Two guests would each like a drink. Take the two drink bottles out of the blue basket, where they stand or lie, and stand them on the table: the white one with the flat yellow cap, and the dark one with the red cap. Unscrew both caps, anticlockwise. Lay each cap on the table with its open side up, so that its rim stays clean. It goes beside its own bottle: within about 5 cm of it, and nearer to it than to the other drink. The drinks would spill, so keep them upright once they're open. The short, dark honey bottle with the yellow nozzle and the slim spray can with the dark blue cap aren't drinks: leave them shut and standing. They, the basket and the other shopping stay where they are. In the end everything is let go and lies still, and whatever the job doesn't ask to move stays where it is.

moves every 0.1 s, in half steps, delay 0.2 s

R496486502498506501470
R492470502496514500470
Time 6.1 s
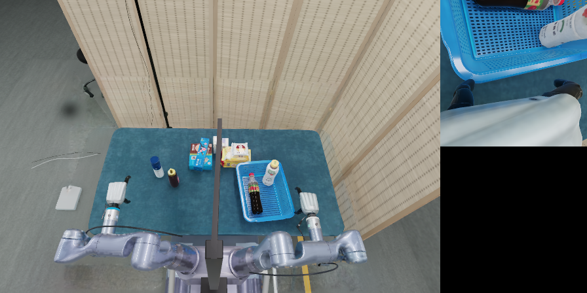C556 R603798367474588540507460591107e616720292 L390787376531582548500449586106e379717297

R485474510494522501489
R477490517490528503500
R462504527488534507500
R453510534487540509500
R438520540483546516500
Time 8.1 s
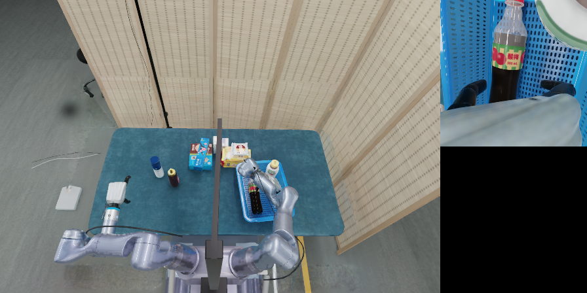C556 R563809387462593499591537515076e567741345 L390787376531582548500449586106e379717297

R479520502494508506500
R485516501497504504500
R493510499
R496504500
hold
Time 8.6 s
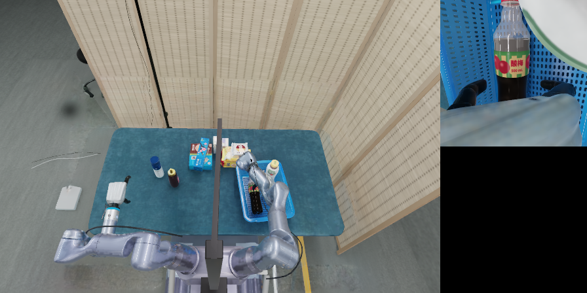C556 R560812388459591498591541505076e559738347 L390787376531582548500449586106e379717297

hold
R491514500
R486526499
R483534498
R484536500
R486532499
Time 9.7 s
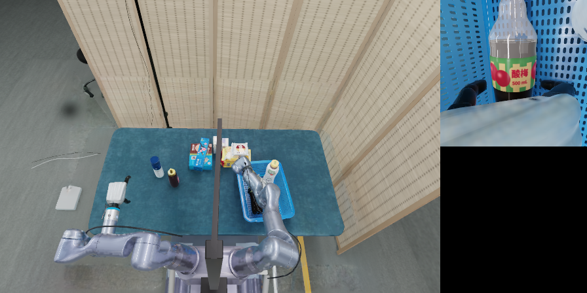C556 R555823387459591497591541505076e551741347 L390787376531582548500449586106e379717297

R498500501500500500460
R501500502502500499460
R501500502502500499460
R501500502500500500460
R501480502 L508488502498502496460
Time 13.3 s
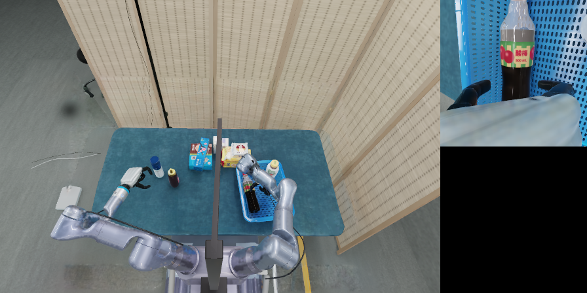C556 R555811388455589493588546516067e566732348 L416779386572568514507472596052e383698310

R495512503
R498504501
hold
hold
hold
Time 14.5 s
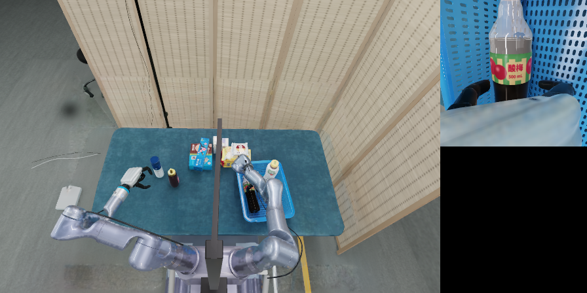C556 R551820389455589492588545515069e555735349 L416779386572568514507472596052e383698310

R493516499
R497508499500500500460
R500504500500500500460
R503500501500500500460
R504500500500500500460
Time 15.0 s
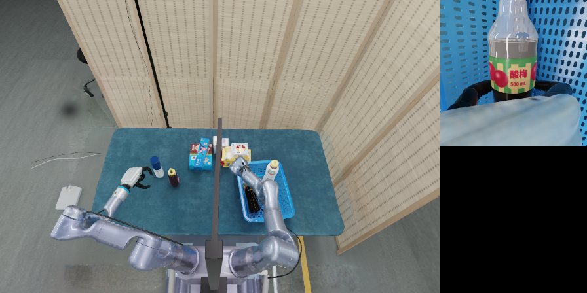C556 R549823389455589492588546516055e552737348 L416779386572568514507472596052e383698310

R504500500500500500460
R504500500500502500460
hold
hold
hold
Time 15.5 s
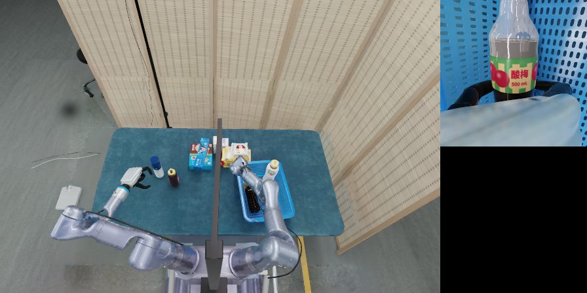C556 R549823389455589492587546515055e552737348 L416779386572568514507472596052e383698310

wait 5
R504492500
R504484500
R504472500
R504464503
R504470503
R504478503
R500488500
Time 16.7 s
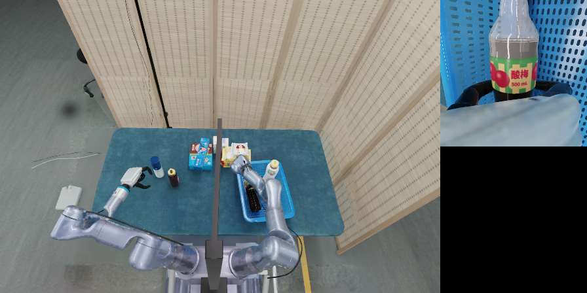C556 R550818389455589492588546515055e554735349 L416779386572568514507472596052e383698310

R501492502
R500496500
R501496502
R501496502
R501496502
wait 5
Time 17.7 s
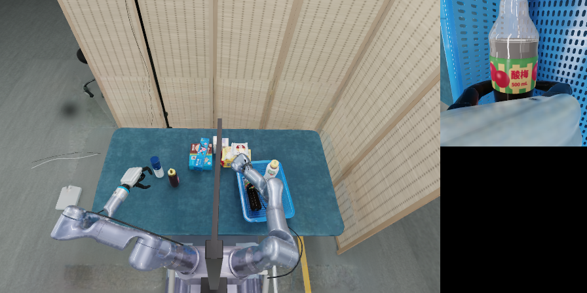C556 R550817389455589492588546515055e556733350 L416779386572568514507472596052e383698310

R500480500 L504490500499502498500
R500460500 L508480502498502496500
R496436502504498503490 L517478507496506493500
R492422502506496503490 L525482509492508489500
R480406501515494510490 L530490514492510489500
R471394502523492517490 L530496514492510489500
R458402502530486522490 L537500514490512485500
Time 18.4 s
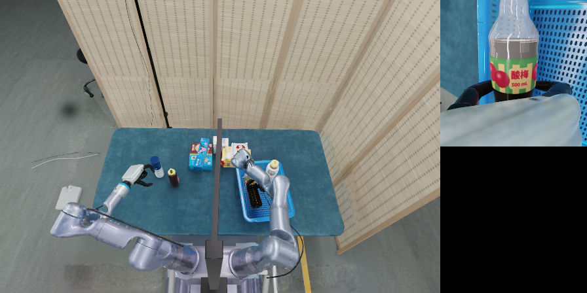C556 R547800389452588496586548520055e563727350 L421774388578562508509477597052e385695312

R450414504536484526490 L542502516487514484500
R436436503537480528490e557476483 L552504520486516482500
R430448505540480528490e548482484 L557504522485516481500
R420468507542480528490 L564504522485518481500
R413480508542480528490 L570502524484518479500
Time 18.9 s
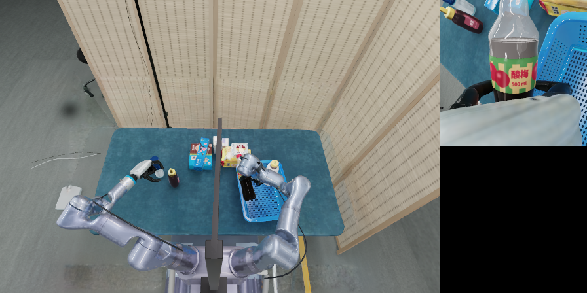C556 R533780391433573514569555547055e576723347 L433774392588548492517486598052e388697320

R406496507541480526490 L570502524486518478500
R404506508543482525490 L567502523487518480500
R404516508543480525490 L559502521487516480500
R406522507543480525490 L556502520488516482500
R412526506543480525490 L550506517489516483500
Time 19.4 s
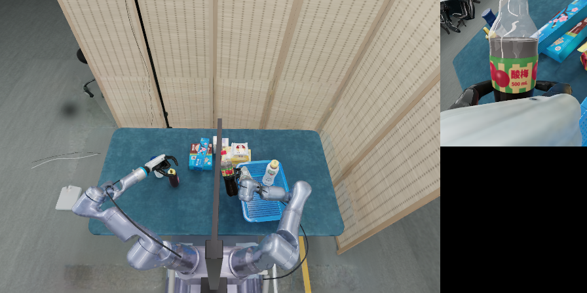C556 R511779393416548526549544575055e579733343 L449773399593526474529495596052e394705331

R418526503543480525490 L546504514490514485500
R427530503543480525490 L541504510491512487500
R431532503542480523490 L539502509491512487500
R438536499537482519490 L538504507492510489500
R444538498534484516490 L536504504494510489500
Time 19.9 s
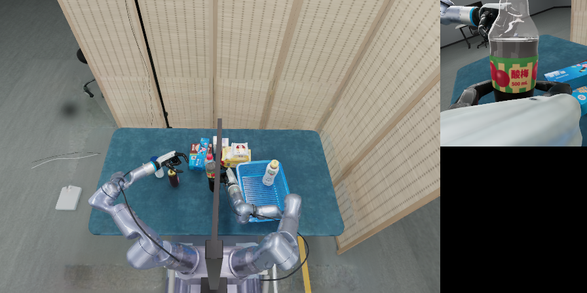C556 R493786396405518526529520594055e577750335 L460773403592509462538499592052e400714339

R456544498528486514490e465538480 L533504498495508491500
R462550497524486510490e456530490 L529504496497506495500
R473546496515490503490 L522502495
R480540492510494502490 L518500495498502496500
R488524495505498502490 L513500495
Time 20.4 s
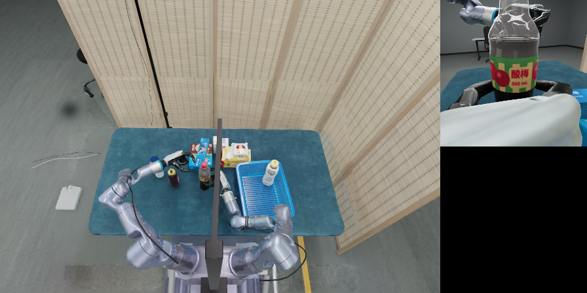C556 R484796397402502518518502598055e571760329 L468774403590502457543500590052e405720343

R491516496 L512500496
R494504497e490494510 L506500499
R495502496e492492511
R496498497
hold
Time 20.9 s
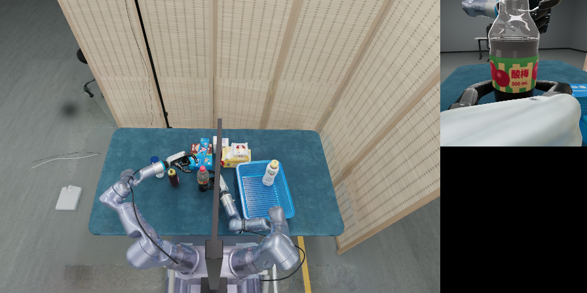C556 R482801396401501517517500599055e566762328 L470774402590500456544500590052e405720343

hold
hold
R498502501
R497508499501498497490
R496514497
R494512497
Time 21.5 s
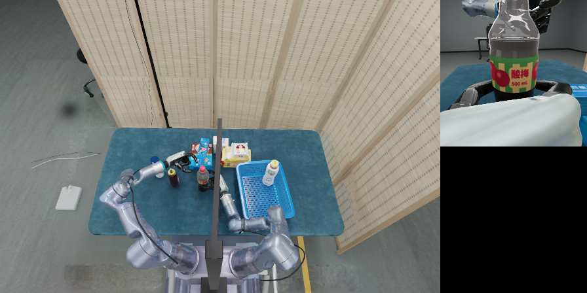C556 R483801397402501518518500598055e565762329 L470774402590500456544500590052e405720343

R496512497e487496509
R496512497e485494510
R497514499
R500514500
R498514496
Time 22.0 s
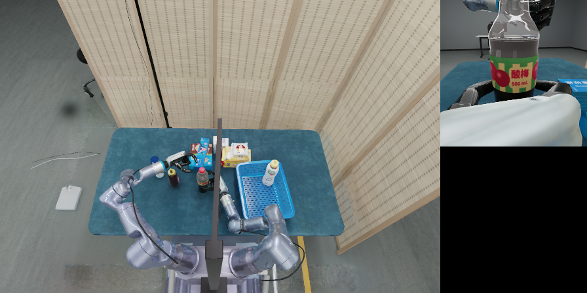C556 R482804397401502517517499599055e563762330 L470774402590500456544500590052e405720343

R496514497
R496512497
R498508496e490494507
R500500500500500500490
hold
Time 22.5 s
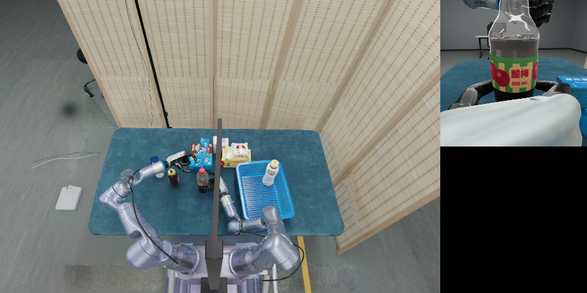C556 R482806397401501517517499599055e561763329 L470774402590500456544500590052e406720343

hold
hold
L512500493500502500500
L524498490500506500500
L534498484500508500500
L538500482500510500500
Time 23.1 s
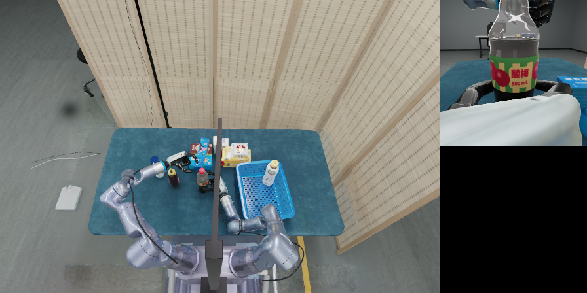C556 R482806397401501517517499599055e561762330 L472774401589500455545500589052e406720343

L534504482498510501500
L528506485500510500500
L520508487500508500500
L515508490
L508506494498502501460
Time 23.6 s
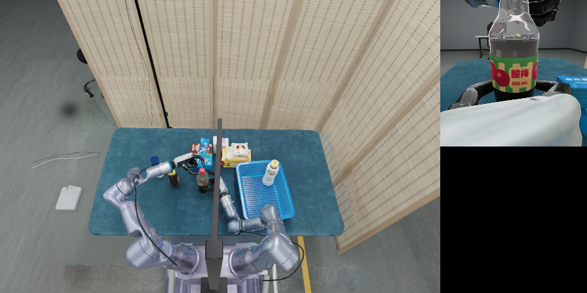C556 R482806397401501517517499599055e561762330 L479774398586500448552500586052e409720345

L503504496498502501460
L501502497500502500477
L499504498500500500477
L499504498500500500477
L499502498500490500490
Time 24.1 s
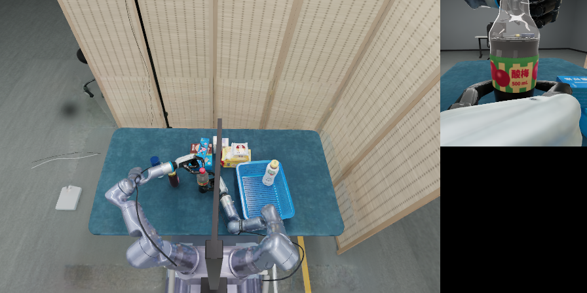C556 R482806397401501517517499599055e561762330 L480774398585500447553500585028e409720345

L499502498500480500490
L498502496496470502490
L499502498496464500490
L497502499495462498490
L496502497496460497490
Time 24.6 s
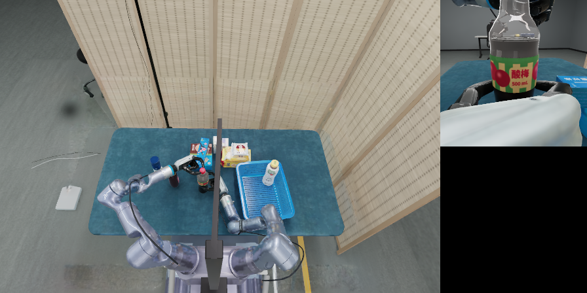C556 R482806397401501517517499599055e561762330 L481774397593502464536499593028e403717341

L496502497496460497490
L496502500494460497490
L497502499494460497490
L497502499494460494490
L497502499494460494490
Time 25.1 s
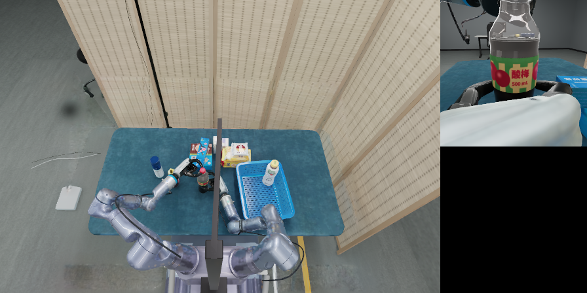C556 R482806397401501517517498599055e561762330 L481774397600503497503498600028e396722334

L497502499498460496490
L497502499498460496490
L498502501498460496490
L498502501498460496490
L497502499498460496490
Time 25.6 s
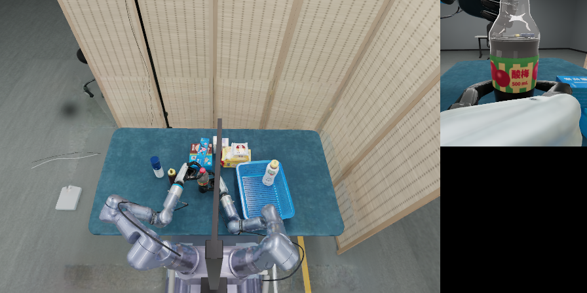C556 R482806397401501517517499599055e561762330 L481774397595501531469499595028e403737334

L497500499499462498490
L498500501497462499490
L498498501499460498490
L498496501499460498490
L498494501500466500490
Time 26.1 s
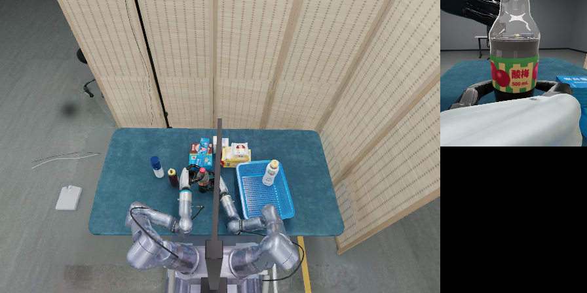C556 R482806397402501517517499598055e561762330 L481774396580501560440500580028e420754334

L498494501502472499490
L498496501502484499490
L498496501500494500490
L496498502
hold
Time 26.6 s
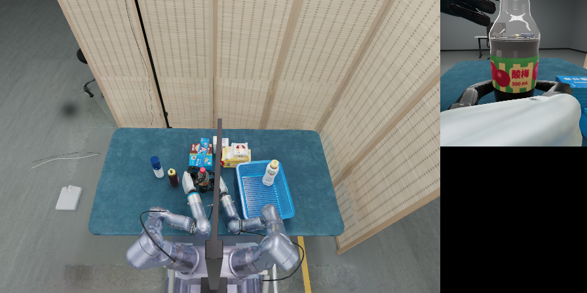C556 R482806397402501517517499598055e561762330 L481774396567501574426500567028e435760333

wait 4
L495480498
L491460496501500502490
L485462506501504515490
L477476517501508527490
R503500501498502501539 L473486526499512537490e453474514
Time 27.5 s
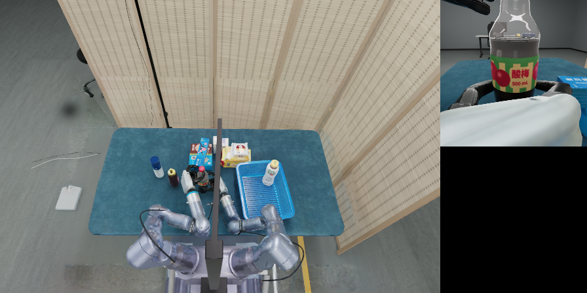C556 R482806397401501516516498599055e560762331 L479768396568504573427497568028e433758335

R503500501498502501539 L475488529500516543490e447470510
R504500503501502502526e491492509 L473490530502518546490
R505500504500502500507e490492512 L474496528502518551490
R517488498 L475506520504518554490
R534474496 L477512512507520555490e452468499
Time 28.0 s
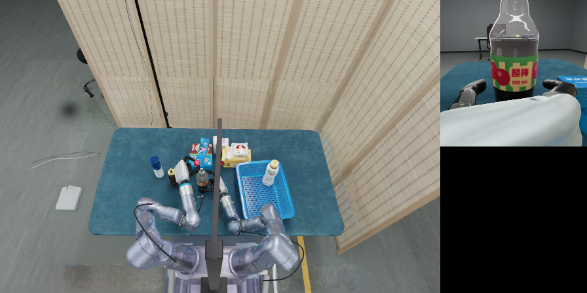C556 R482806397401501517517499599081e562761332 L472766404570531564443470577028e422750339

R553464497 L478520498511520555490e455482488
R561460495 L475526486514520552490
R565456495 L477538469518520551490
R565454495501504497500 L477544460523520551490
R571458494497508495500 L480554450525520550490
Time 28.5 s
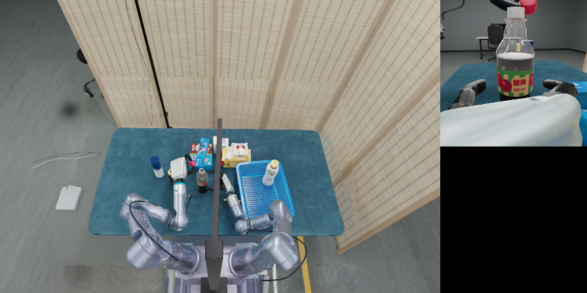C556 R493797395401501517517499599081e573754334 L467771402560556558478442579028e413744338

R579466492494512494500 L483558443526520549490e480538458
R598476488494520489500 L488562436525520548490e479546448
R612484485492526486500 L490566435526522545490
R624490482490528485500 L494566438527522547490
R627496480489530483500 L496566441528520548490
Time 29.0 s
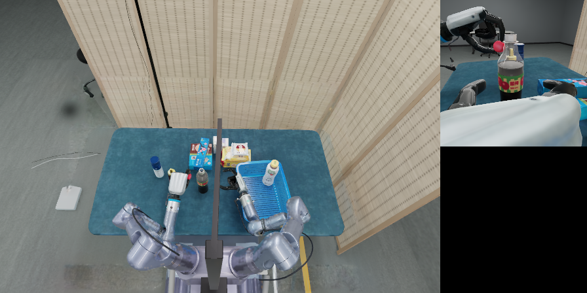C556 R513788391404509528528500596081e588745332 L463785388544564563521425562028e410751330

R628498477489530483500 L504564448527520547490e500540448
R626498473491528487500 L506564456525520548490e498536449
R627498475491526487500 L507564467522518550490
R627498475490526485500 L512562476523518551490
R627500487489526483500 L516558487521516552490
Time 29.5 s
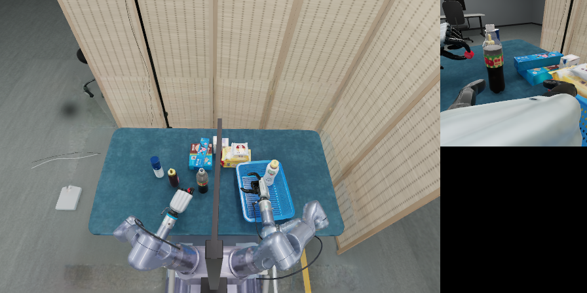C556 R543785386415523548549502587081e601736324 L463801377527564572562431538028e411759321

R627506496489526483500 L518556495519514553490
R620510513489526483500e524452478 L522554504518514551490
R612514527487524484500e515456490 L525554509518514551490e512504505
R594516540489522488500 L525550514516512546490e509500509
R584518546491520487500 L523546517514508543490
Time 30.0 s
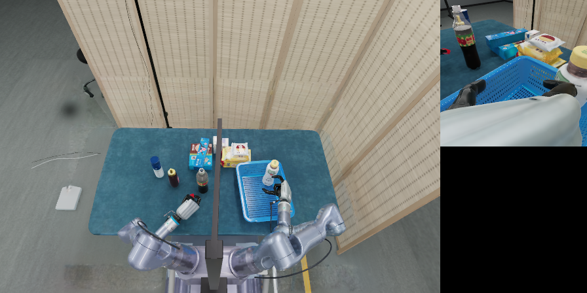C556 R571786386430538561566502575081e608725318 L468815377507558581591464518028e415762321

R559518548492516489500 L519538519511506537490
R548518547492514489500 L519536519509506534490
R525516543494510494500 L516532517507504526490
R514514538495508496500 L512530514507502521490
R502512526496506497500 L507524510505502513490
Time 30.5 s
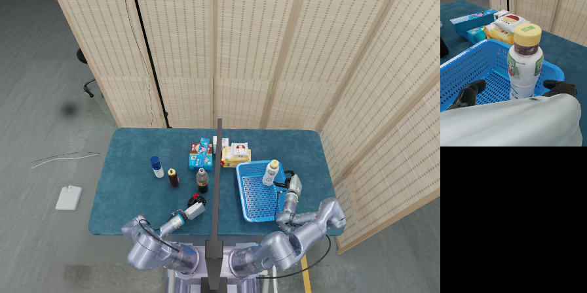C556 R585790398442549565575500566081e607720322 L472825381494550587599493511028e418762324

R498506517 L506520506502502508490
R499504507 L504512503
R506502503 L504506498
R509500500
R509500500
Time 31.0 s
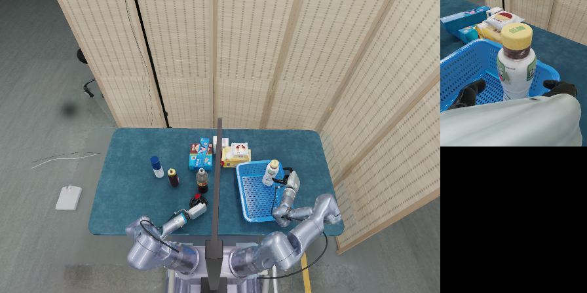C556 R584792402443550565576500565081e604721325 L473829383492547588600500509028e421763324

R506502499
R507502501
R506500499
hold
hold
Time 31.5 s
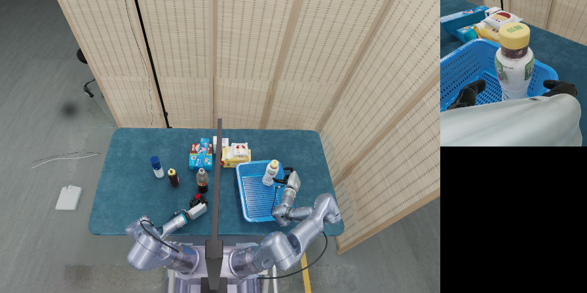C556 R584792402444550566576500565081e604721326 L473829383492547588600500509028e421763324

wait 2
R492502511 L500500500500500500524
R484506520 L500500500500500500524
R475506529 L500500500500500500519
R471508531 L500500500500500500506
R474508528 L500480500
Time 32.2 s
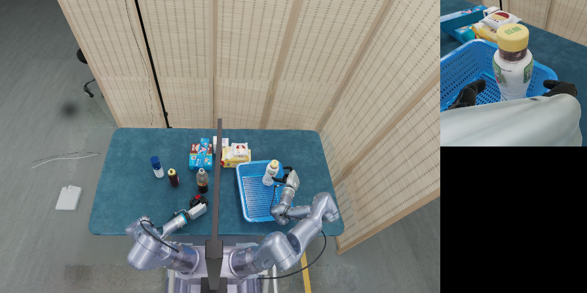C556 R582793405445551566577500564081e602722328 L473829383491547588600500509039e420762325

R478508523 L500462500
R484508517 L489454501493498490500
R486506512 L481456499486496482500
R492504506500498500460 L475462495482494478500
R496502502500498500460 L473468492477494474500e460470501
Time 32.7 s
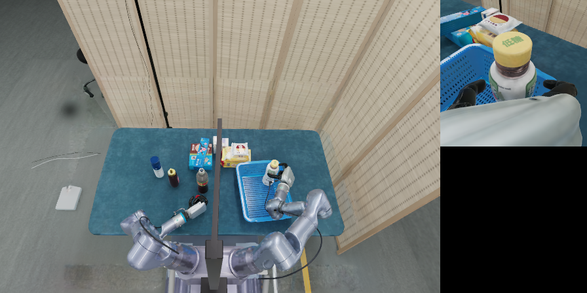C556 R578794410445550566577500564082e599725332 L472822382493552585599495511039e415757328

R498500501500500500460 L468470487474494468517e459472495
R501500502502500499460 L463470486473492467517
R501500502502500499460 L461472487471492468511
R503500501500500500460 L461474487469494467505
R500478500 L459474488470492466500
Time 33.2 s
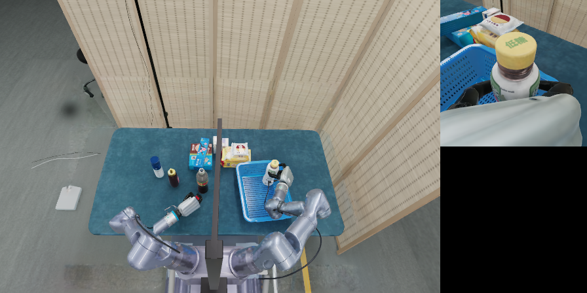C556 R577794410444550566576500565058e598724332 L464815378506572569594471521052e406750328

R499458498 L457474487470492466500
R486428503503494501490 L457476487470492466500
R479406507504488500490 L456474490471492468500
R456400503504478500490 L454474490470492466500
R438402499504470500490 L451472492469492467500
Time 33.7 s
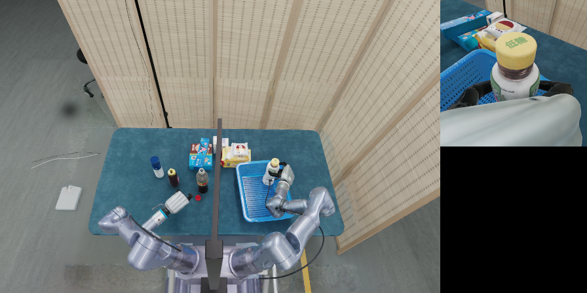C556 R575784409441552563574501568058e600715330 L455809374528584547579452538052e399743326

R409414492505456502490 L450472495470492469500
R393420487505448502490 L450472495471492468500
R379440476503442501490 L448472496471490468500
R374452472503442501490 L445470500470490469500
R371464462503442501490 L445470500470492469500
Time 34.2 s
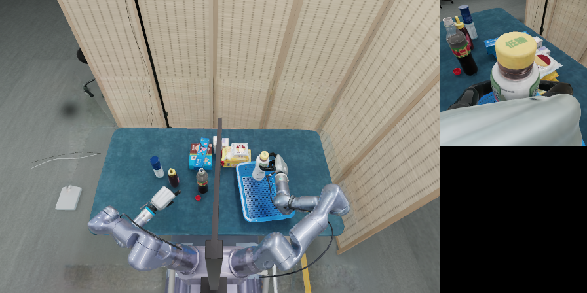C556 R553766405422551537543501590058e602698325 L443802372553581525558444559052e393736323

R370470456503442501490 L447470499470492469500
R374480447502446499490 L447472499471490470500
R379484442504450500490 L448472500471490470500
R380488437503456501490 L449476498470492469500
R377494432501458502490 L449478498471492470500
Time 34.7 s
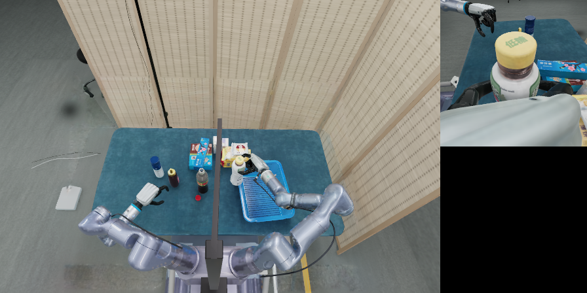C556 R522761393414551497497501600058e600693325 L431794371576565508535450579053e388729321

R375498431501462502490 L451478497471492470500
R376504433501464502490 L452478499470492469500
R374510438501468502490e445534563 L453480498470492469500
R374512447501472502490 L454480495471492470500
R371514458500476504490 L459482495472492472500
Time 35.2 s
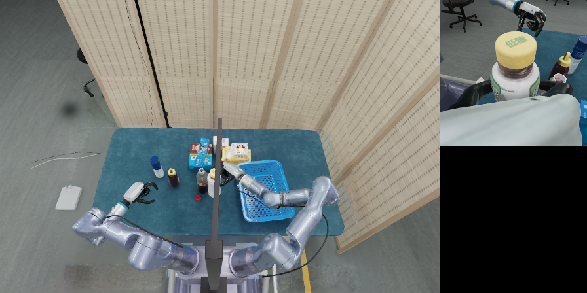C556 R492764376420551469465501594058e590698336 L420788370592538498515467593053e386726318

R368518466502478504490 L461482496472492474500
R367524476501480502490 L469484496476494476500
R364526482501480502490 L473488496480496479500
R366532487501480502490 L479490495482496483500
R367536489501482502490 L484492495483496484500
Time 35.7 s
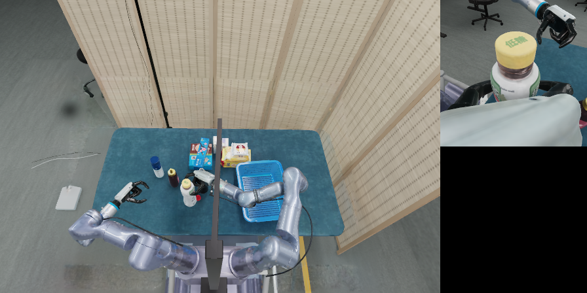C556 R461770369426551455448500586058e568708349 L412783369599513498503487599053e385724316

R377542495501484502490 L489492497486496487500
R387548497501486502490 L492494498490498490500
R409554499501490502490 L498496496492498493500
R425556499499492503490 L504498498495500496500
R450554500498494501490 L504498500
